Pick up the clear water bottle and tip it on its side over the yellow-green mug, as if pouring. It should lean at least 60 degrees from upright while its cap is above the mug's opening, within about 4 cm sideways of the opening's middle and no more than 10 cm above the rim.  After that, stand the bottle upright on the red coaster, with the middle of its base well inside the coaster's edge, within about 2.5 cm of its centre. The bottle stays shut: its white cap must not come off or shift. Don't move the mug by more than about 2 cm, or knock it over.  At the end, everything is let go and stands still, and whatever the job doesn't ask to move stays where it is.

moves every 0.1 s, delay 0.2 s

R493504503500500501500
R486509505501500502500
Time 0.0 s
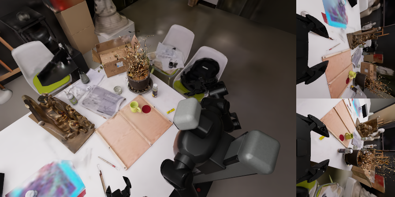C559 R575783439420557519523500597093e644766348 L446785264456557570585500553093e555767226

R471518511501500505500
R460526515501500507500e494505511
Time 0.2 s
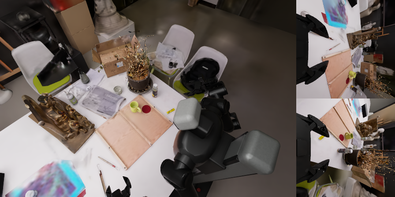C559 R573784440420556519523500597093e643766348 L446785264456557570585500553093e555767226

R452531517501500508500e494505516
R452535516501499507500
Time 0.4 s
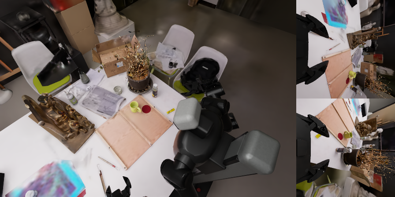C559 R567788443418553521524499597093e641768350 L446785264456557570585500553093e555767226

R448535517500499508500
R447534519500500508500
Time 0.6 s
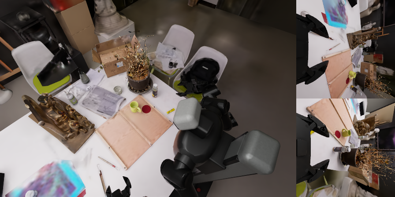C559 R558795447415548522524499597093e640769353 L446785264456557570585500553093e555767226

R449530518501500508500e484507527
R451527516501500507500e487503530
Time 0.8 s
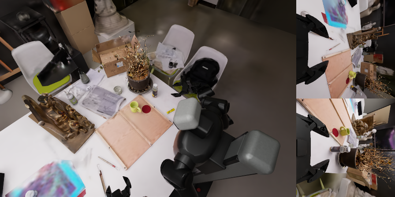C559 R547802451412543522524499597093e634772357 L446785264456557570585500553093e555767226

R467523510500499504500
R475514506500499503500
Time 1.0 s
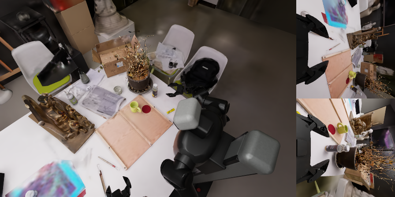C559 R539806455410538523525499597093e631773360 L446785264456557570585500553093e555767226

R488505505
R495501502e504498506
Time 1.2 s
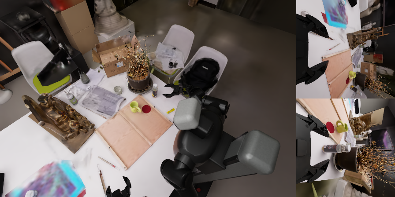C559 R532811457409535522524500597093e628774365 L446785264456557570585500553093e555767226

Re507497504
R501502499
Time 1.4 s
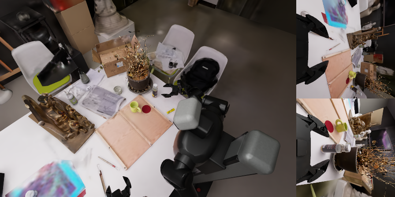C559 R529812458409534523524500597093e626775367 L446785264456557570585500553093e555767226

R501502498
hold
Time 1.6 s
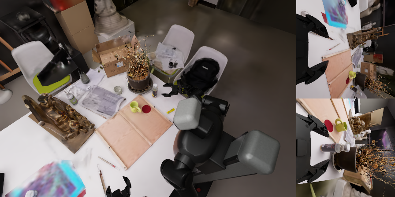C559 R529811459409534523524499597093e627774368 L446785264456557570585500553093e555767226

hold
hold
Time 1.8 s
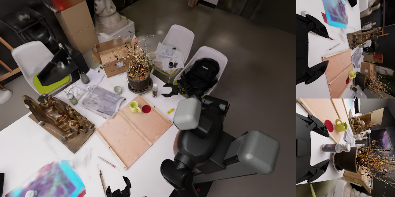C559 R529812458409534523524499597093e627774368 L446785264456557570585500553093e555767226

hold
R493502501
R487505503
R474510506
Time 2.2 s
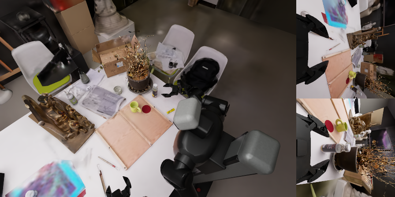C559 R529812458409534523524500597093e627774368 L446785264456557570585500553093e555767226

R465513508e483501522
R463511508e484499523
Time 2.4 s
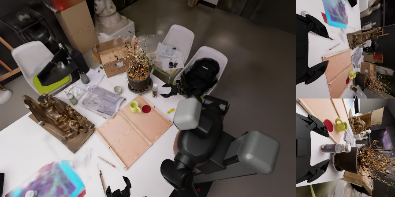C559 R526814459409534523524500597093e625774369 L446785264456557570585500553093e555767226

R468510507
R476507505499500500489
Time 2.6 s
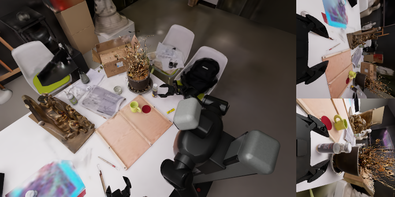C559 R519817461409534523525500597093e622775373 L446785264456557570585500553093e555767226

R484504504499500500489
R492502502500500500460
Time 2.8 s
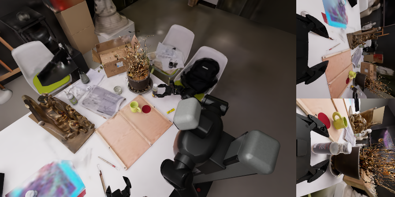C559 R513819462409534523524500597092e618775376 L446785264456557570585500553093e555767226

R497501501500500500460e502498505
R499500501500500500460e504498504
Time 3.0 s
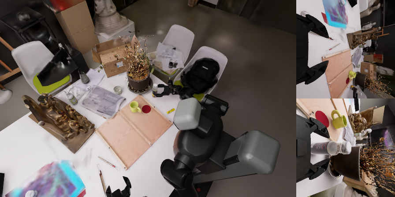C559 R510819462409534522524501597082e616775378 L446785264456557570585500553093e555767226

R500500501501500500460
R501501500500500500460
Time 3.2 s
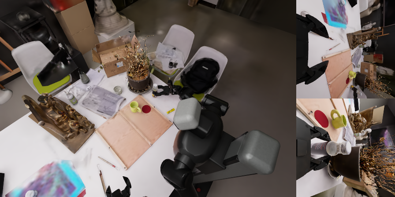C559 R510819462409534523524501597057e616775378 L446785264456557570585500553093e555767226

R501501500500500500460
R500501500500500500460
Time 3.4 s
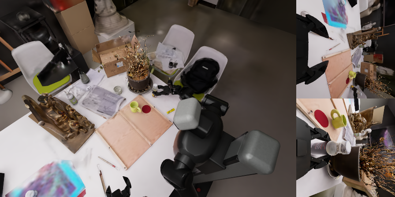C559 R510819463409534523524500597054e617775379 L446785264456557570585500553093e555767226

hold
hold
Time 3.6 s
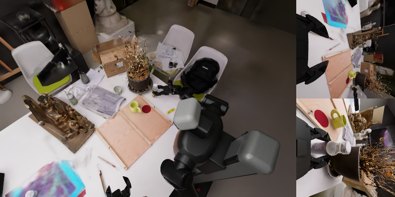C559 R510819463409534523524500597054e617775379 L446785264456557570585500553093e555767226

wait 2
R500491500
R499482499
R489463497
R479448496502499501490
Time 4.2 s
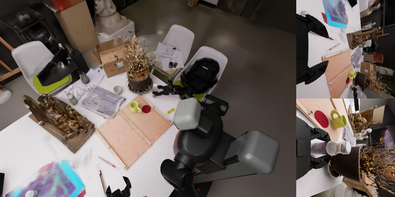C559 R510819462409535522524501597054e617775379 L446785264456557570585500553093e555767226

R462446490503495502490e493496515
R449454486502493502490e482496521
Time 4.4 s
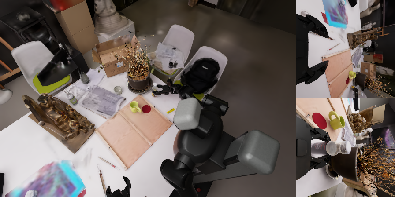C559 R508812461410536522525502597054e618774379 L446785264456557570585500553093e555767226

R440468481508489500490
R436476480514487500490
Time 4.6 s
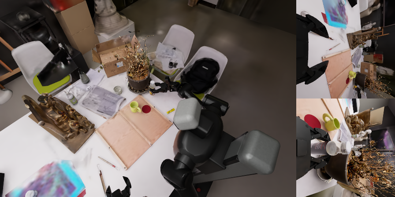C559 R500804459409536520522501598054e616774382 L446785264456557570585500553093e555767226

R436488479519486499490
R435494479522485498490
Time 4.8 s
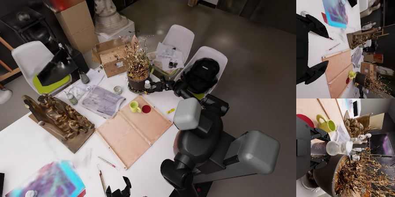C559 R491799456408535516516497599054e612773385 L446785264456557570585500553093e555767226

R439498480520486498490
R442498482517489500490
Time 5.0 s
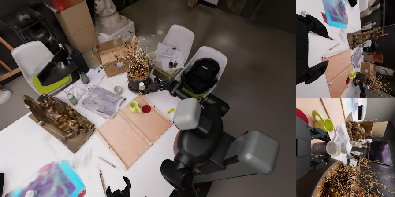C559 R475797451407535510503480598054e604771391 L446785264456557570585500553093e555767226

R457499487510494500490
R470499489504497500490
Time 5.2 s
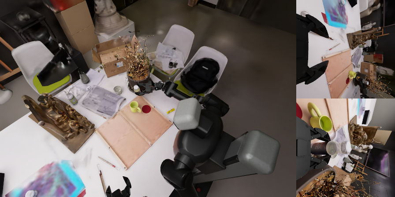C559 R464798448407535507494466594054e596769394 L446785264456557570585500553093e555767226

R485495496
R494494499
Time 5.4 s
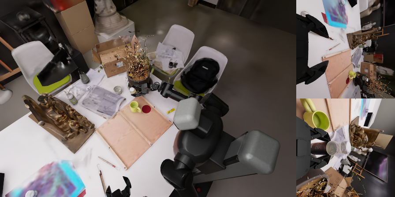C559 R456799445407536505490462592054e591768395 L446785264456557570585500553093e555767226

R498495501
R498494500
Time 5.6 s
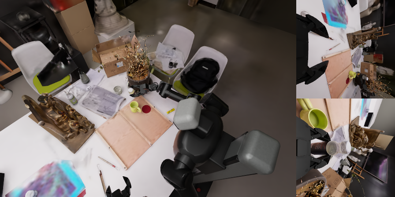C559 R454799444407536505490461592054e589767396 L446785264456557570585500553093e555767226

R497494500
R497494500
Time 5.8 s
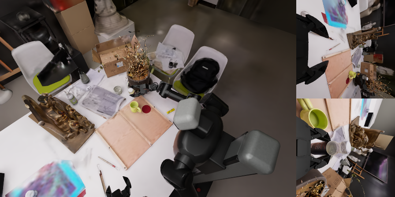C559 R454799444407536505490461592054e589767396 L446785264456557570585500553093e555767226

R498496500
R499498500
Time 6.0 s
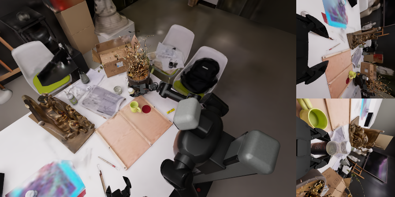C559 R454799444407535505490461591054e588767396 L446785264456557570585500553093e555767226

hold
hold
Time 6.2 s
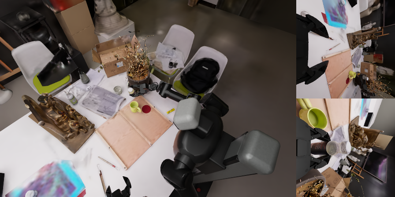C559 R454798444406535505490460591054e588767396 L446785264456557570585500553093e555767226

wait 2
R500501499504498500490
R500502499508497500490
R501507499515495499490
R501509498521493498490
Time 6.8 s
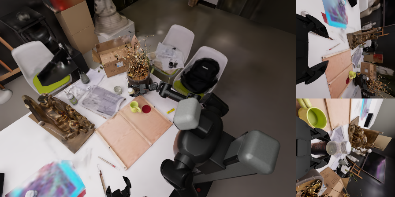C559 R453797444406534505489457589054e588767396 L446785264456557570585500553093e555767226

R501511497524491498490
R501511497526490498490
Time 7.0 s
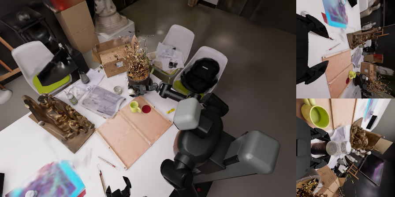C559 R453798443406533505485445582054e589766397 L446785264456557570585500553093e555767226

R502513498527490498490
R502512497527490498490
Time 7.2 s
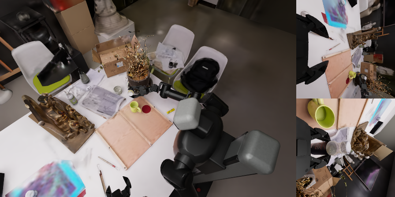C559 R453800442406533505479431569054e590765400 L446785264456557570585500553093e555767226

R501512498527491498490
R501510498527491498490
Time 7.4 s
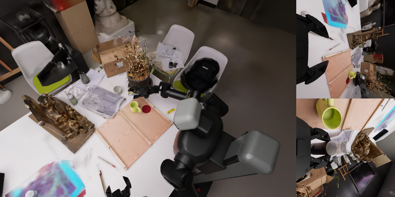C559 R453801442406533504475422557054e590764402 L446785264456557570585500553093e555767226

R501509497523491498490
R501508498520493498490
